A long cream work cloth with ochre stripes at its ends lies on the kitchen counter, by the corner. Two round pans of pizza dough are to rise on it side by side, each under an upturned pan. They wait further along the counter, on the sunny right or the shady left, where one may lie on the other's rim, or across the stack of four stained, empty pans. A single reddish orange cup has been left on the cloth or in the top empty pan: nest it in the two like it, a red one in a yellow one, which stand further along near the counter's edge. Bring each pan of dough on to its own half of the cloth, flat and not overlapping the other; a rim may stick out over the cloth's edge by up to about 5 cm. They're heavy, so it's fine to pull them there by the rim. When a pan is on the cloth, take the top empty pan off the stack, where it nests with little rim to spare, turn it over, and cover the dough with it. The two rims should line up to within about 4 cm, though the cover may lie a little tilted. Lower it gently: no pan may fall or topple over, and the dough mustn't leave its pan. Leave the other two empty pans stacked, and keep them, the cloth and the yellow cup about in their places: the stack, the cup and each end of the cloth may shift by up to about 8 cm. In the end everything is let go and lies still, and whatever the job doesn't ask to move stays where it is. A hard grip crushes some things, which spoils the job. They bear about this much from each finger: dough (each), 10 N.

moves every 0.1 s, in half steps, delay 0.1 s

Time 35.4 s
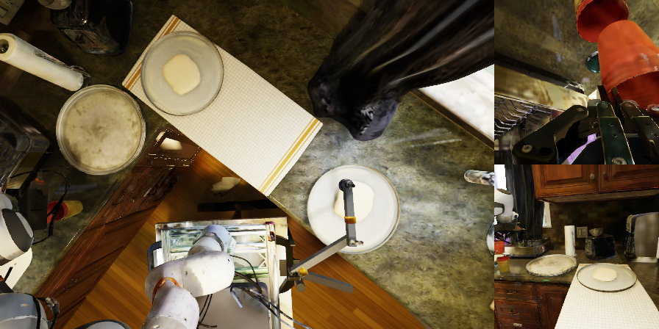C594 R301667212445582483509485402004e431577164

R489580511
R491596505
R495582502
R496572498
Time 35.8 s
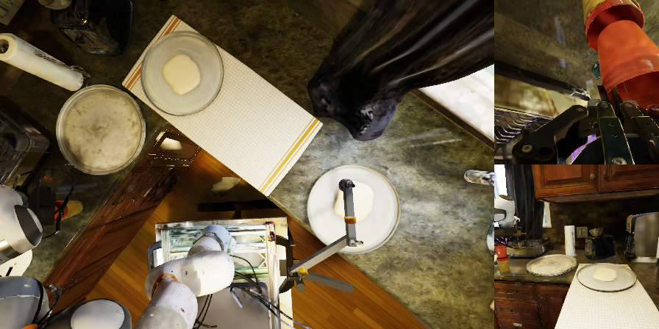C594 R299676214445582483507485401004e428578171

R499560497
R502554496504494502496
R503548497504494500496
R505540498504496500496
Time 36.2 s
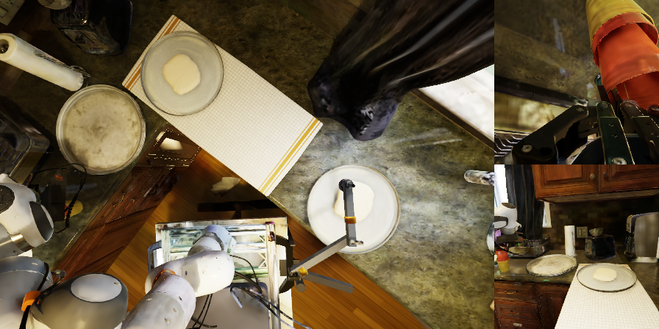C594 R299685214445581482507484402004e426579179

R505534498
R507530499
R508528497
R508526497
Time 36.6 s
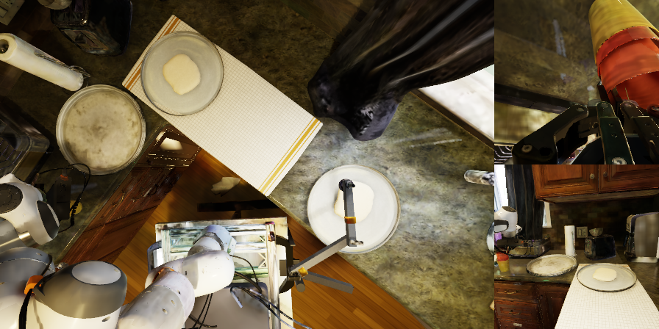C594 R298689214445581482507484402004e424580184

R508522497
R507518499
R509516499
R509512499503496499522
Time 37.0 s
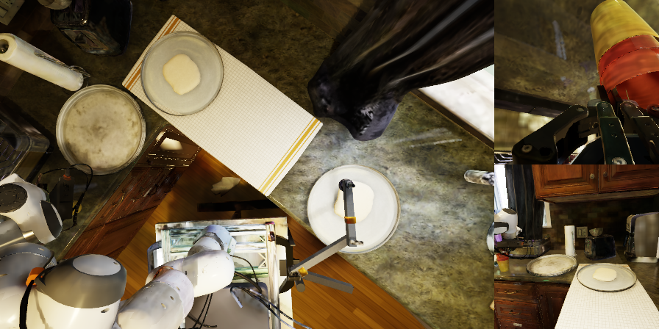C594 R298692214445581482507484402004e423581186

R509510499503496499522
R509506499504496500521
R509504499504496502512
R509504499
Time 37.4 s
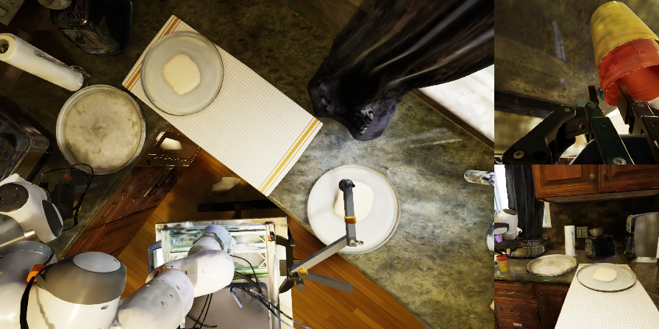C594 R298693214445581482508483402024e423581187

R509504499
R509504499
R507502499
R506500500
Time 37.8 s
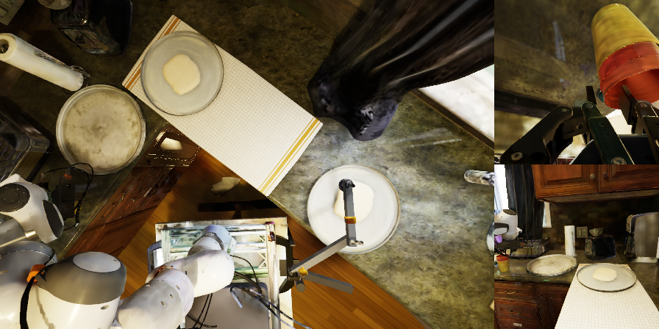C594 R299693213445582482510485402026e423581187

R506498502
R505498504
R503496503
R502496501
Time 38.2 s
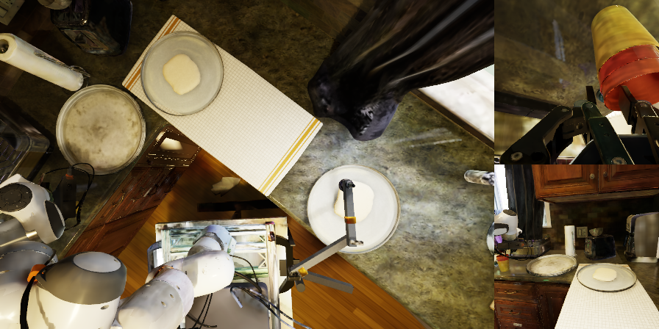C594 R299694214444581482510485402026e423581186

hold
hold
hold
hold
hold
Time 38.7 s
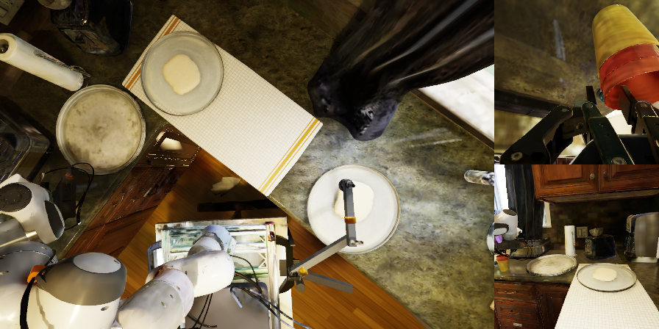C594 R299693214444581482510485402026e423581186

hold
hold
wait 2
R523470507499500497500
R546440515
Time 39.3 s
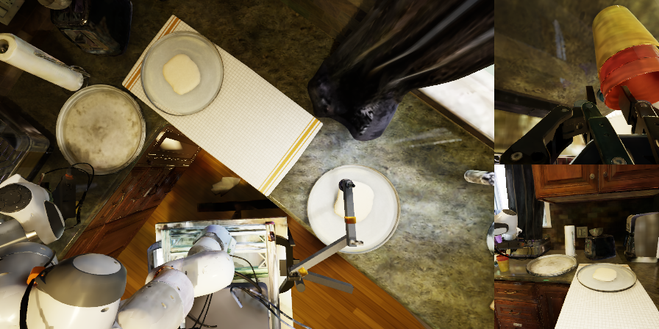C594 R299693214445581482510485402026e424580185

R564424529504498491504
R575422538512496488500
R579442544517494479509
R578464548521492472505
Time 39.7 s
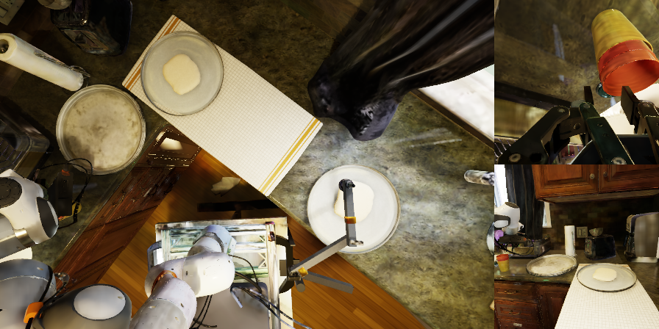C594 R306684217447583482510485402031e428578174

R577488554520492467509
R571500558519492465500
R570514560519494465508
R566522560518494467500
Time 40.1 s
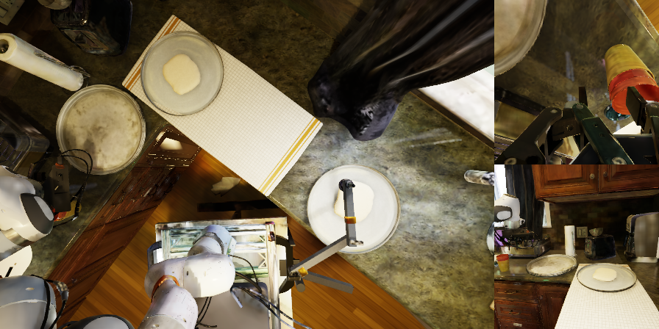C594 R318682225462592489513494401040e430577165

R561534556519494469500
R558544553519494469500
R540538539514494478500
R538548533511494479500
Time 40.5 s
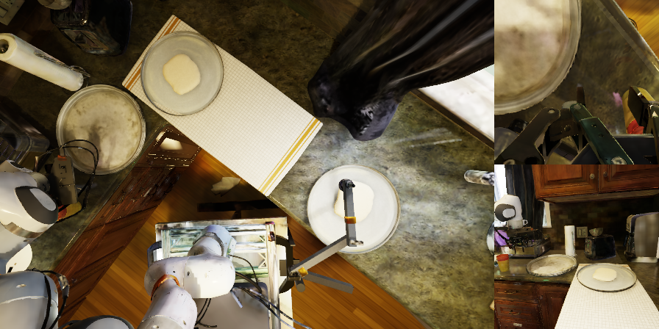C594 R329687233478597498514502401043e429577166

R534552532510496480500
R532554533512496481500
R515540526506496490500
R505536524507496494500
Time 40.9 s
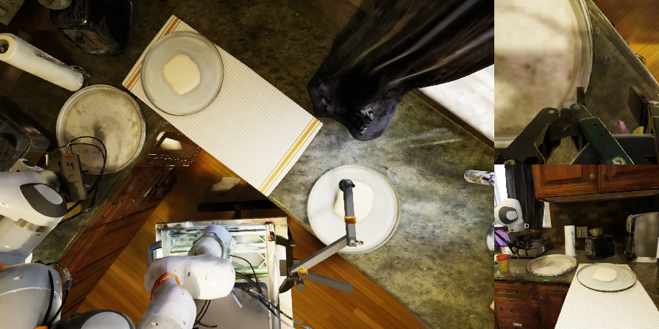C594 R337693237490599504516506401043e428578168

R500530522506496496500
R500530522506496496500
R497528518505496498500
R491524516505496498500
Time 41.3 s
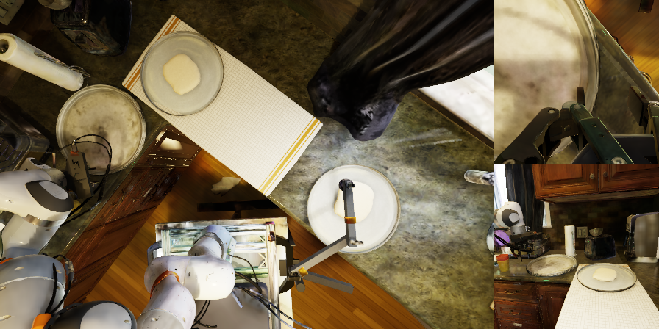C594 R341698239495600507517508402043e428578171

R489522515504496500500
R486520514
R486520512504496502500
R488518512
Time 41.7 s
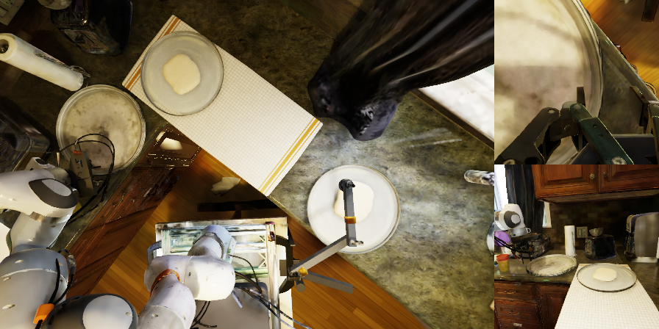C594 R343700241499600509517509402043e428578174

R485516511
R479510509
R477508508502496505500
R476506505502496505500
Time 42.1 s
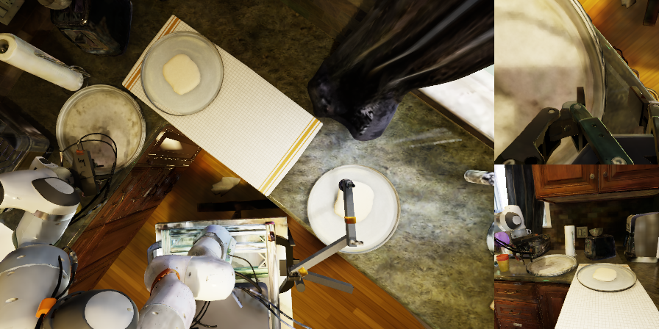C594 R345702241500600510518510402043e428578175

R474504504502496505500
R474504504502496505500
R479504504
R483502504
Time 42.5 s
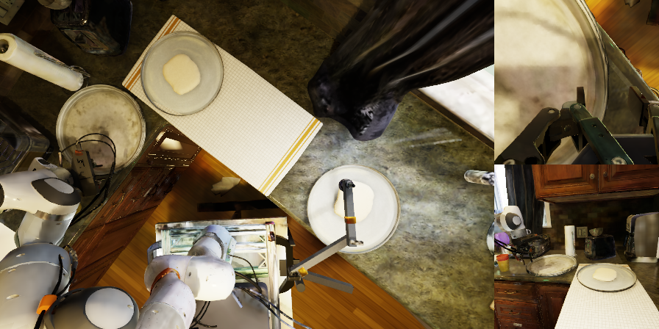C594 R343702242499599511519511402043e428578176

R490500504
R492496503
R495496502
R498496499
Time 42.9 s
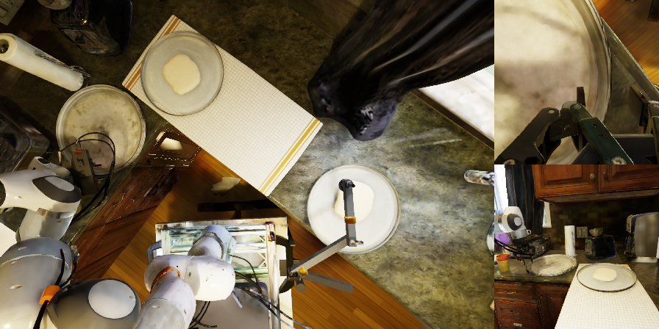C594 R342703242498599511519511402043e428578179

hold
R503498497
R504500500
R504500500
R504498500
R504500500
R504500500
R504500500
R504498500
R504498500
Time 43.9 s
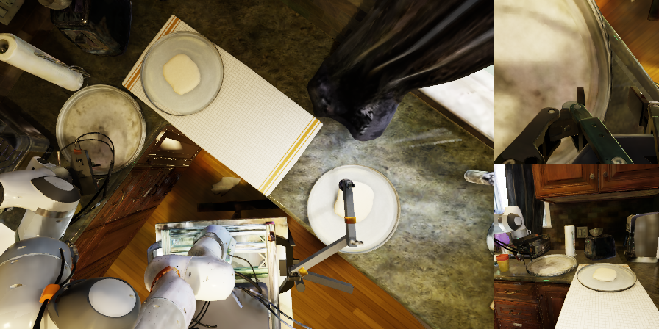C594 R341703242498599511519511402043e428578179

hold
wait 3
R502526501
R502556501
R499580497
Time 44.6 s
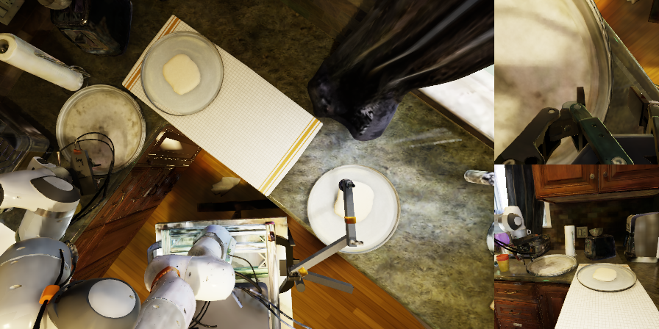C594 R342703243499599512519512403043e428578180

R492596492493500506500
R484590491490500509500
R479580487489500511500
R476558484490500509500
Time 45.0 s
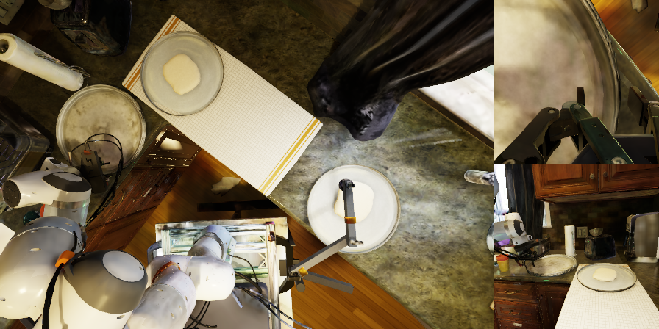C594 R345713244501599514519514403043e429580190

R475540483492500508500
R476524485495498507460
R476514490497498507460
R478510491497498507460
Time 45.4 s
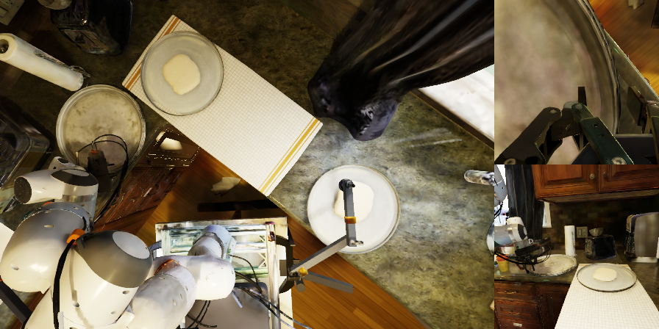C594 R344718243501599512519512402037e429582196

R480510491497500507468
R480510491496500505477
R484514491496500505481
R487514490494500504481
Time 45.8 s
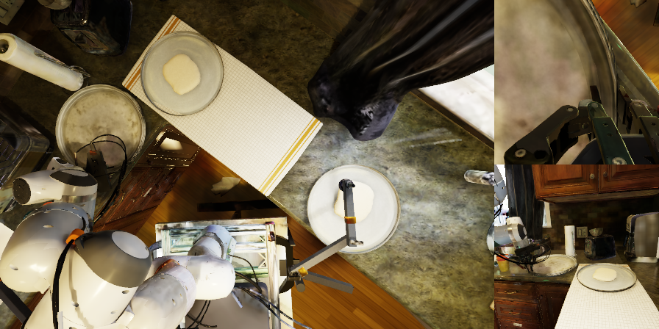C594 R343717243500599513519513403018e429582197

R491514490494500504482
R496514490
R498514490
R500514489
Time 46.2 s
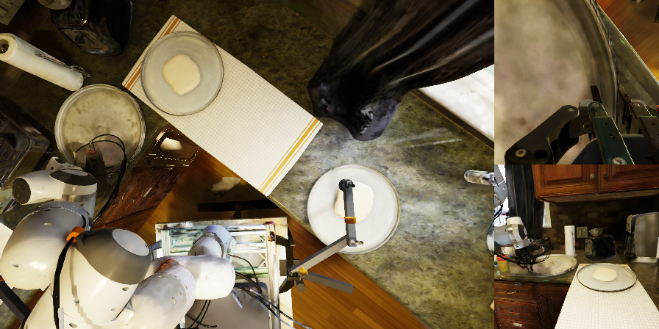C594 R342717243498599513519513403017e429583197

R500514489
R500512489
R500510489
R500500489
R500490489
R500474489
R502456490
R506428492
R512406496502498496485
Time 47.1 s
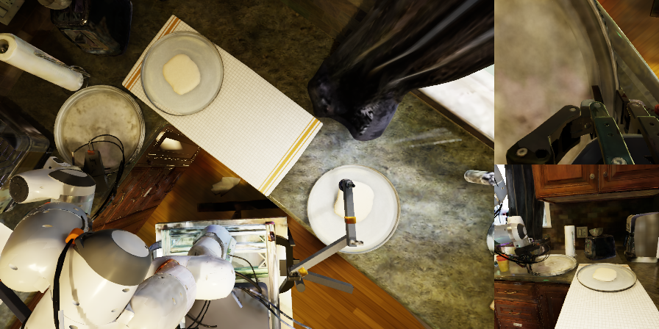C594 R340715242496599509518510402014e429582195

R522380494503498493485
R529360488504498491486
R535344480505498489487
R534336471505496489488
